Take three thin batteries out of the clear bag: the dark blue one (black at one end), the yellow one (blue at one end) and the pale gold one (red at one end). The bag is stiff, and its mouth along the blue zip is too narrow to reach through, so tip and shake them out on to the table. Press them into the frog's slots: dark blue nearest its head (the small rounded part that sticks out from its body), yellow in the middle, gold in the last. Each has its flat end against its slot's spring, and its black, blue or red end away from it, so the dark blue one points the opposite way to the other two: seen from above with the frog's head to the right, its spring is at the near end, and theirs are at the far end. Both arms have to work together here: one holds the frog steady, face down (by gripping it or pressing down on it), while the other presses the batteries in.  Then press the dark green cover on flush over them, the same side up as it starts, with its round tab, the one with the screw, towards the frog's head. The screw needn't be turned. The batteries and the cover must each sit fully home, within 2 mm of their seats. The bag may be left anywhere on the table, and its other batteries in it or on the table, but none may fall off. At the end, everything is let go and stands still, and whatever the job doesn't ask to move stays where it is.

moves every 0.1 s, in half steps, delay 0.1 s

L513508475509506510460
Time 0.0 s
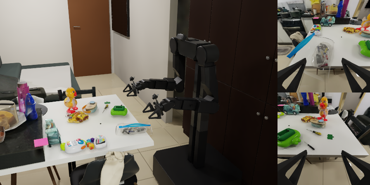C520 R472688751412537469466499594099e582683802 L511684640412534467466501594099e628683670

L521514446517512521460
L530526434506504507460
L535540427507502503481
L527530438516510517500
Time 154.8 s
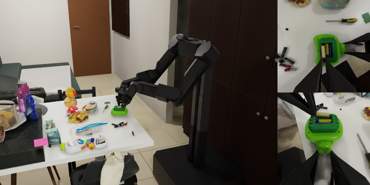C520 R467706713490559420401500512034e524662802 L471691691458590510518498598009e557649644

L482472504497498488493
L495480503499498476493
L485482505497500488493
L476484503
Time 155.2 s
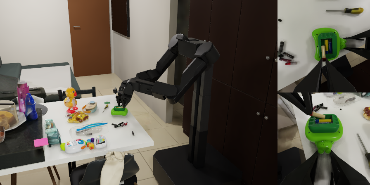C520 R467706713490559420401500512034e524662802 L472691691473596509516496599009e552646645

L486490503e485480499
L486486503e485480499
L485482497
L486482501
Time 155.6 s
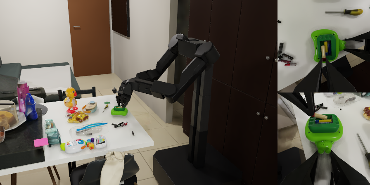C520 R467706713490559420401500512034e524662802 L472691692473596508516496599009e550644646

L487482499
L487482499
L487484499
L489486498
L495494497
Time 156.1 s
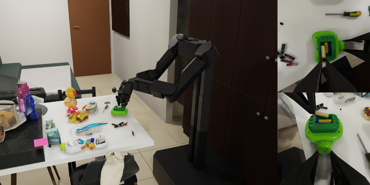C520 R467706713490559420401500512034e524662802 L471690691472596508516497599009e550643645

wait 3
L498502502
L499504504
L499510506
L502512508
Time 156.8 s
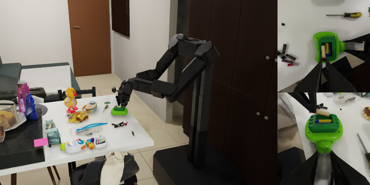C520 R467706713490559420401500512034e524662802 L470690691471595508516497599009e550642645

L504518509e494492499
L504518509e494490499
L506516499
L504516501
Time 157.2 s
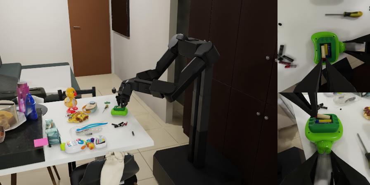C520 R467706713490559420401501512034e524662802 L470692692471595508516497599009e549642646

L507514503
L507510503
L504508501
L505506503
L504508501
L504508501
L504506501
L502504502
L502504502
L502504502
L502504500
L502504500
L502504500
L502504502
hold
L502500498
L502498498
L502498498499498494493
L502498500499498488493
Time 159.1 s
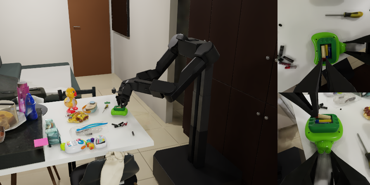C520 R467706713490559420401501512034e524662802 L470692692471595508517497599009e548641646

L497502497497498486493
L495504497497498486493e476470510
L498504498498498492493e482476504
L499502496
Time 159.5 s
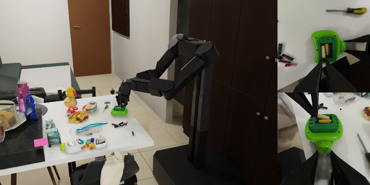C520 R467706713490559420401501512034e524662802 L470692691479598507515496599009e546638647

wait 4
L500504502
L500504502
hold
hold
L498504502501500504493
L497506503502500508493
L497508503502500508493
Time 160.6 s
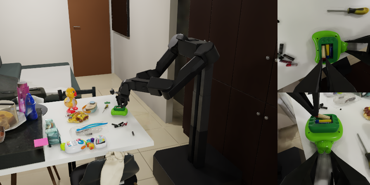C520 R467706713490559420401501512034e524662802 L469692691478597507515497599009e545636647

L497508503502502508493
L498502498501500506493
Le501496494
Le501494494
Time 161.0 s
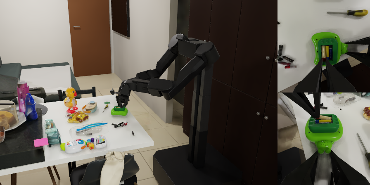C520 R466706713490559420401501512034e524662802 L468693692475597506515497599009e545637647

hold
hold
hold
L500498500502502502514
L500498500502502502510
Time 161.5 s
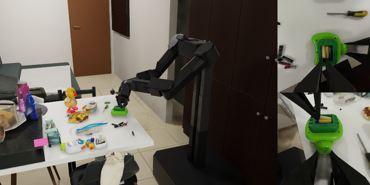C520 R466706713490559420401501512034e524662802 L468693692474596506514498599009e545637647

L500498500502502502508
L501498494
L499498494
L499498494
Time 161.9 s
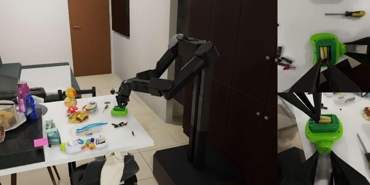C520 R466705713490559420401501512034e524662802 L468693693474596507516497599016e545637647

L491488490498500502500
L485478487
L474470485497498505500
L470470486497498507500
